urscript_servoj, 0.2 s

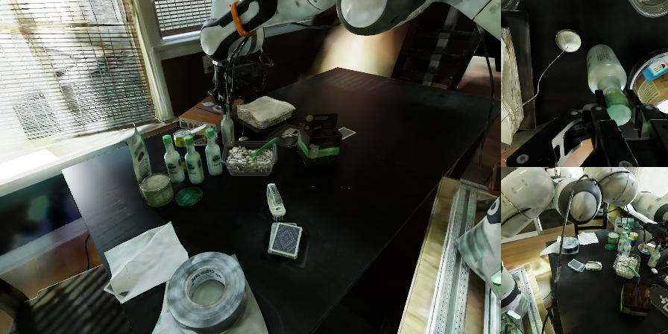R joints -5 60 -6 -57 7 125 -1, 808 -124 156, 13 -2 -99, 15 99 0, 26. Camera 186 498 531, 52 -62 -59, -78 -62 -4
servoj([-0.0910, 1.0517, -0.1113, -0.9944, 0.1177, 2.1774, -0.0192])
rq_move(181)

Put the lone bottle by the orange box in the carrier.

servoj([-0.0882, 0.9590, -0.1166, -0.9989, 0.1103, 2.0780, -0.0185])
rq_move(254)
